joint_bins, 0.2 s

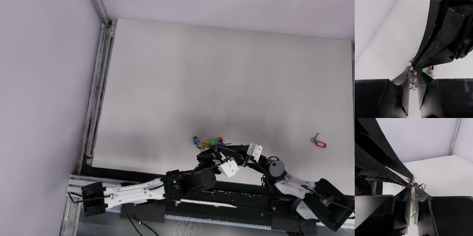R joints 51 89 20 83 -20 6, 197 35 206, 29 92 24, 95 -30 -1, 1. L joints -74 55 41 -11 -35 15, 184 52 223, 76 -56 -34, -65 -60 -46, 9. Camera 11 173 1369, 23 3 -97, 11 -99 0

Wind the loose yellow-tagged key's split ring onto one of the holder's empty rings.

126 128 128 128 126 129 0 129 137 139 117 127 122 30
